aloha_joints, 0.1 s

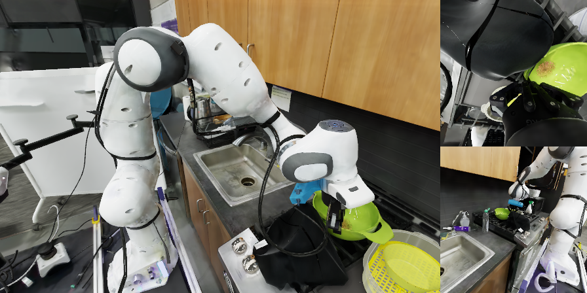R joints -24 7 -6 -134 2 153 31, 494 -285 304, 18 -11 -98, 88 46 12, 4. Camera 3 -517 834, 39 79 -48, 88 -47 -5
[-0.417, 0.119, -0.103, -2.339, 0.040, 2.678, 0.546, 0.05]

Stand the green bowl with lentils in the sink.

[-0.416, 0.096, -0.105, -2.335, 0.032, 2.649, 0.551, 0.00]
